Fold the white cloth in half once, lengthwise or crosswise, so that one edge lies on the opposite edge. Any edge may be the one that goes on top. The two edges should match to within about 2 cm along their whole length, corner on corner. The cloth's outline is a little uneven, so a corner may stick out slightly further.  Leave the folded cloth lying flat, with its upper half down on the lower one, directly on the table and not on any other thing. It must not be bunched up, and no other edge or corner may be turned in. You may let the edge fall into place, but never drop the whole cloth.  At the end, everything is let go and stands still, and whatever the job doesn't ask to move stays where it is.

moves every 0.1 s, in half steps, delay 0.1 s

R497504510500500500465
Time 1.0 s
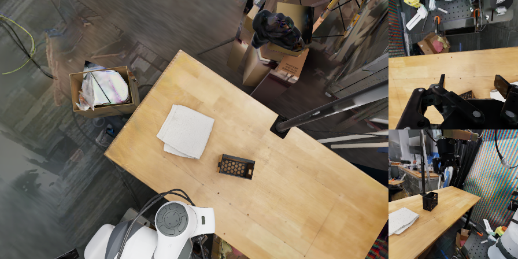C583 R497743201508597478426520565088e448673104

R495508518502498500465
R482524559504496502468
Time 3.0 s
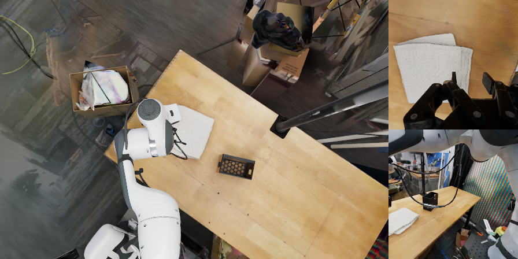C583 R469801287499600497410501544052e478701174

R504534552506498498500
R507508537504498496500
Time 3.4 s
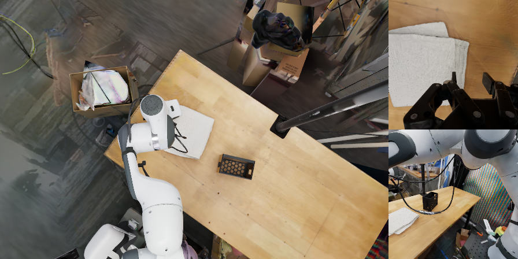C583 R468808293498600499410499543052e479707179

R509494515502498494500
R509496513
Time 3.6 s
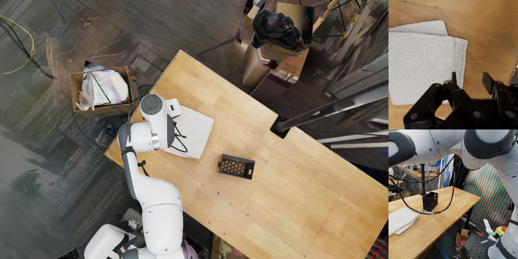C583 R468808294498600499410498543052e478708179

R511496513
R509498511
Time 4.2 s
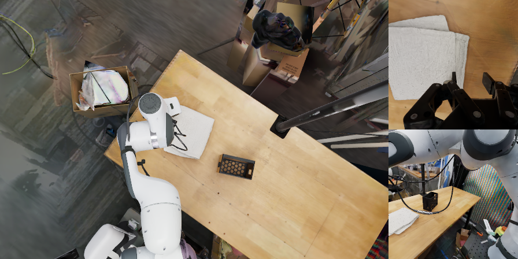C583 R469807295500600500410500543052e478708180

hold
hold
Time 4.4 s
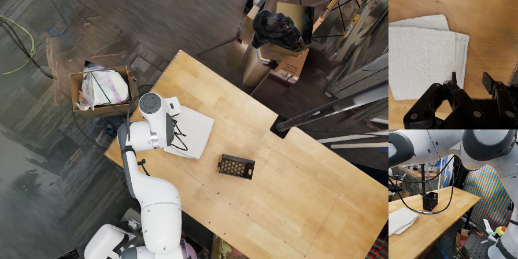C583 R469807295500600500410500543052e478709180

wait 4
R500510498
R502520498
R502552498
R502580500
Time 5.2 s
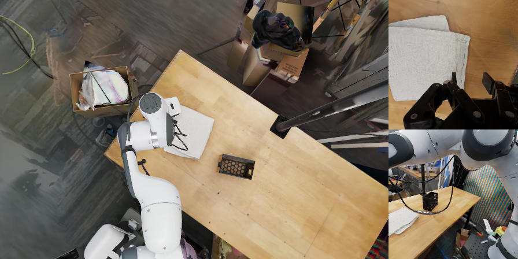C583 R469809295500600499410501543052e478709180

R502592502
R500594506
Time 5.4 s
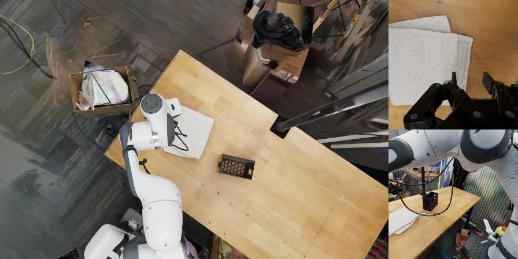C583 R470814294501600498410501543052e478711181

R497574508
R495554508506502500500
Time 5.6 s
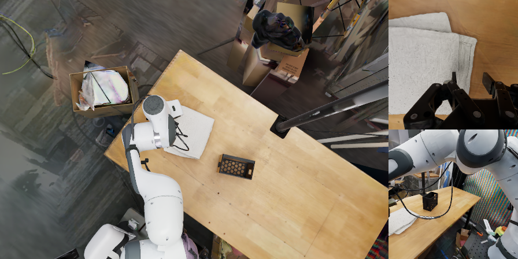C583 R470821294500600497409501542052e478714183

R495530508506502500500
R497514508506504500500
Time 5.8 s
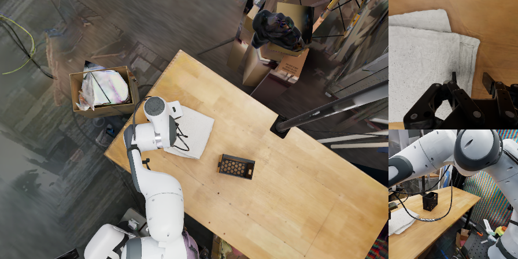C583 R470825294500600497409501542052e479716184

R497504508506504500500
R497502508506504500500
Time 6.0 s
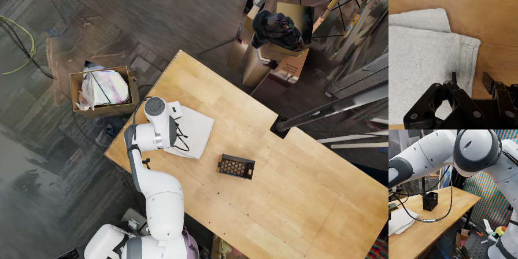C583 R470826294500600497409501542052e479716184

R497502508506504500500
R497502508506504500500
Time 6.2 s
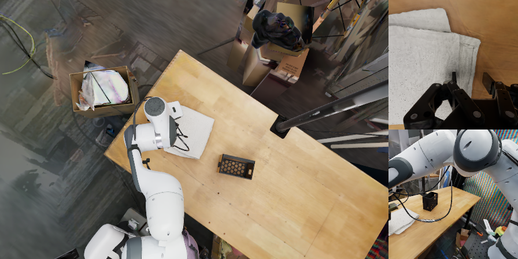C583 R470826294500600498409501542052e479716184

R498504504
R498504500
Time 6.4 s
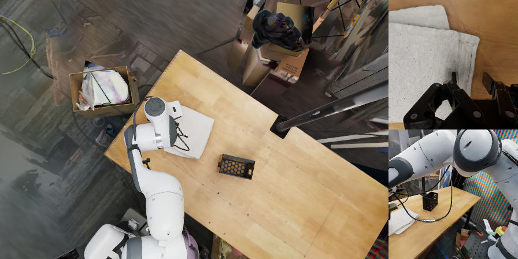C583 R470826295500600499409500542052e479716184

R498504496
R498502496
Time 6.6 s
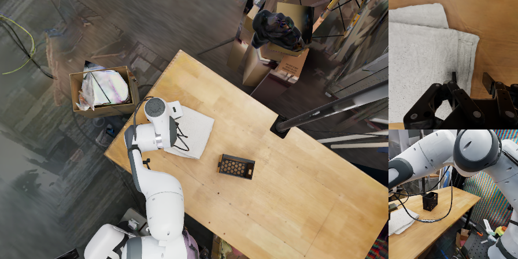C583 R470826296500600500410500543052e479716184

R498502496
R498500496
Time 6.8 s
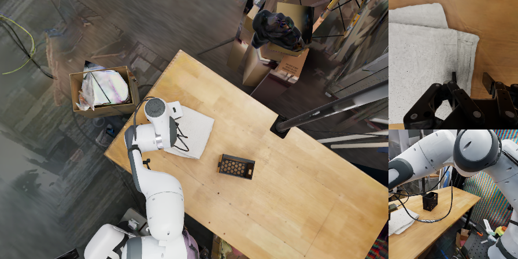C583 R470826296500600500410500543052e479716184

R498500496
R498498496
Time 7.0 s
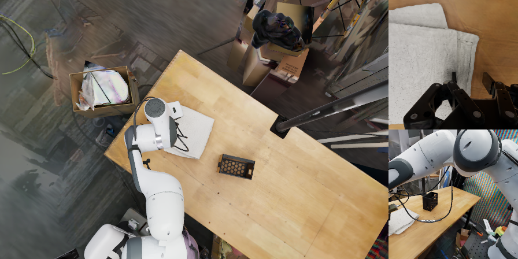C583 R470826296500600500410500544052e479716184

R498498496
R500498496
R500498496500500500460
R500498496500500500460
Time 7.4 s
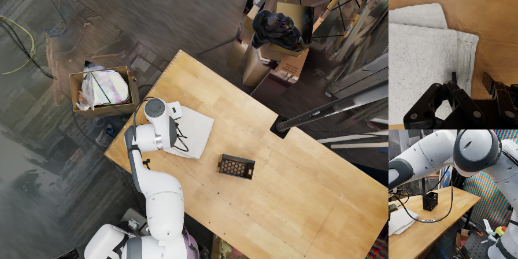C583 R469826295500600500410500544051e479716184

R500498496500500500460
R498500498500500500461
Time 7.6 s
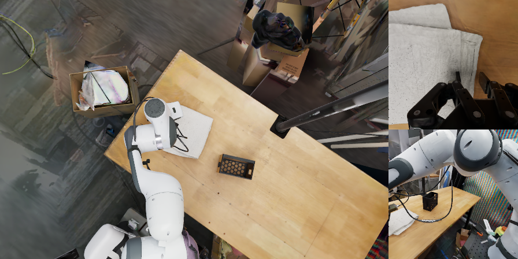C583 R470826295500600500410500544034e479716184

R500504498500500500471
R502508496498500500481
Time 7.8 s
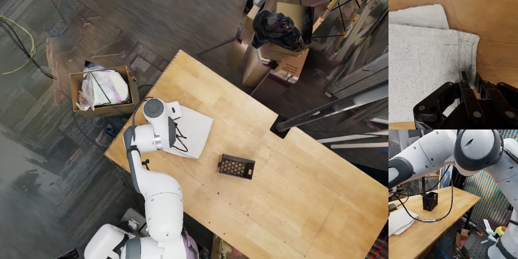C583 R469825295500600501410500543014e478715184

R506506498498500500491
R506504500500500500491
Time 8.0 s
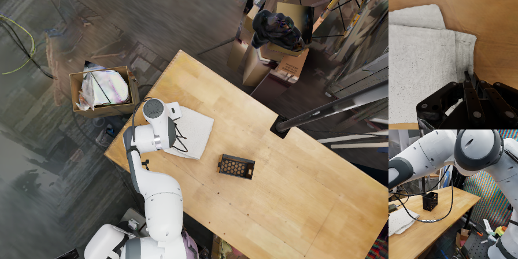C583 R469826295500600500410500543009e478715184

R504502502500500500491
R504502502
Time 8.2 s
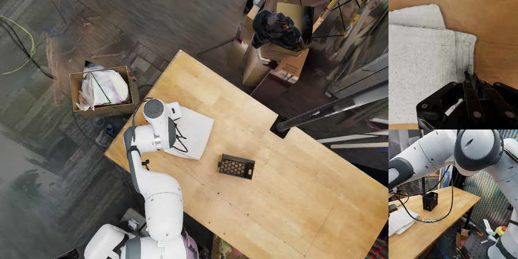C583 R469826295500600500410500544009e478715184

R504502502
R502502502
R502500504
R500494504
R498488504
R494458506
R489430509
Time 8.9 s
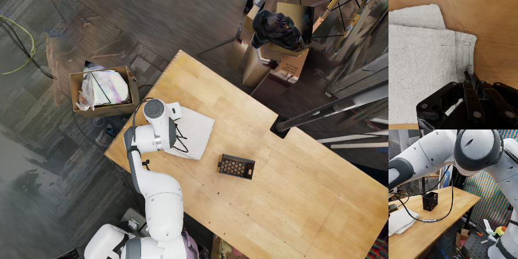C583 R469826295500600500410500544009e478715184

R487394509
R483368507
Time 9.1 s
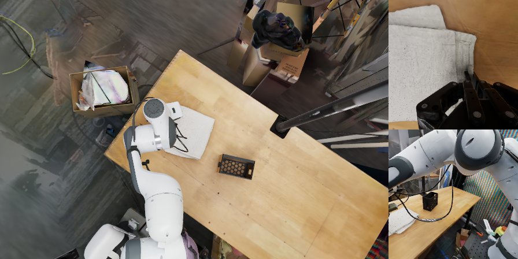C583 R470824295501600501410500544009e478714183

R488352499
R493350491
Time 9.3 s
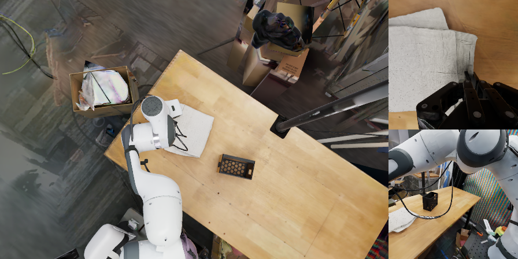C583 R470816297502600501410501544009e478712182

R512360479499498510491
R528374468501498516491
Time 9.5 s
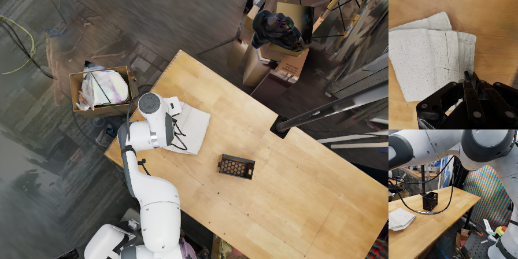C583 R471806297503600502410502544009e477708180

R553406456504496522491
R570436443506494527491
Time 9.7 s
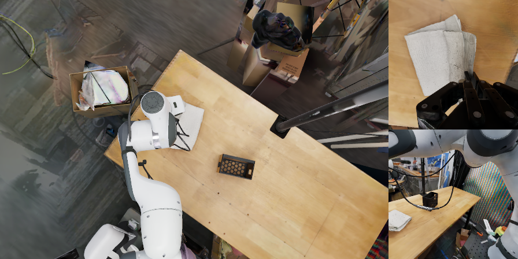C583 R474798296500600503411499545009e479705177

R571488437506494527491
R562526442508494525491
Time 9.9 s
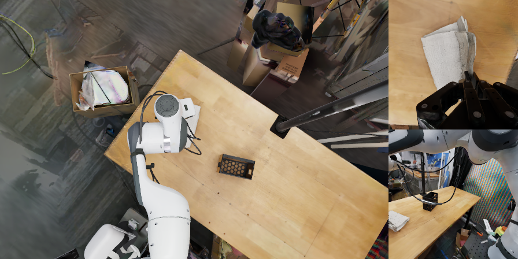C583 R482794293495600504411494546009e483701173

R544552453510494523491
R527562462511494521491
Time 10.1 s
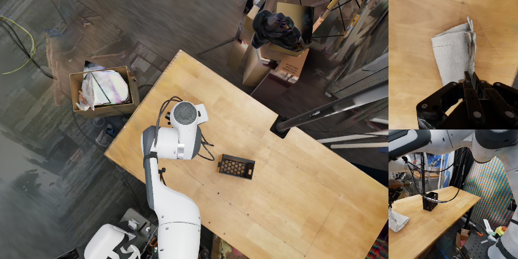C583 R489798289490599505412488546009e487700170

R506542474509494515491
R493520485507494513491
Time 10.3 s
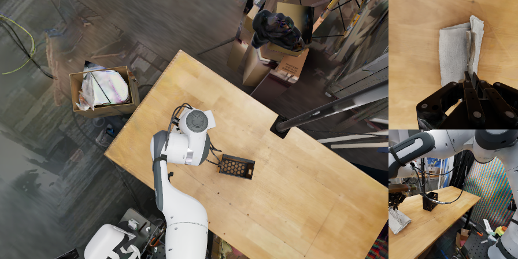C583 R494804285486599507412485545009e490699169

R480498499507494509491
R475486506505494508491
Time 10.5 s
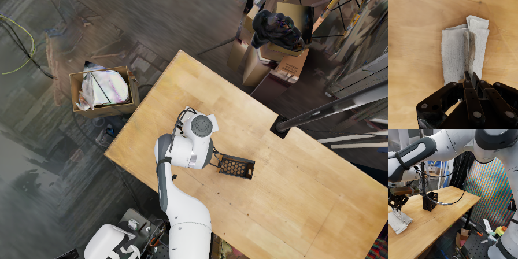C583 R495807283485599507412483545009e491699168

R475480510506494506491
R477478508506494506491
